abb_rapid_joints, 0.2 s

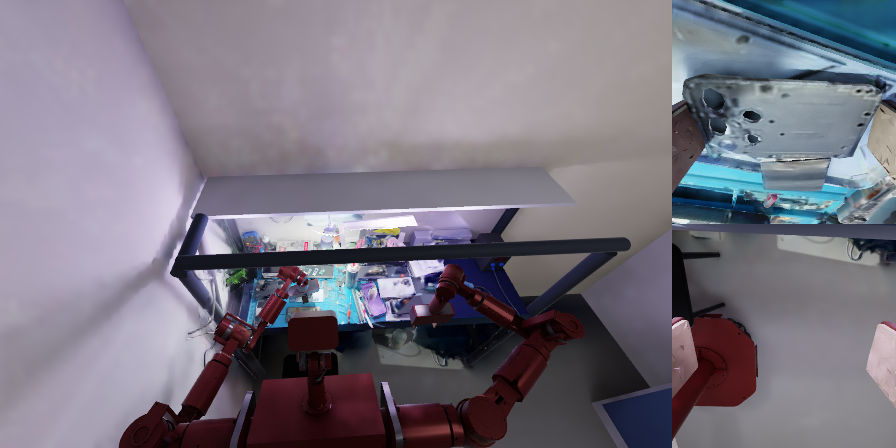R joints 32 34 13 -110 92 101 53, 334 -413 147, 1 -1 -100, 2 -100 1, 74. L joints -22 107 125 34 -20 -97 -47, 561 81 17, 27 8 -96, -26 96 0, 72. Camera -62 -35 1186, 68 -4 -73, -6 -100 0
T_ROB_R: MoveAbsJ [32.2,33.5,13.3,-110.2,92.2,101.0,52.7], vmax, fine, tool0;
T_ROB_R: g_MoveTo 74.0;
T_ROB_L: MoveAbsJ [-22.2,106.5,124.7,33.8,-19.5,-96.6,-47.2], vmax, fine, tool0;
T_ROB_L: g_MoveTo 72.1;

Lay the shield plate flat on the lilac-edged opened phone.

T_ROB_L: g_MoveTo 59.3;
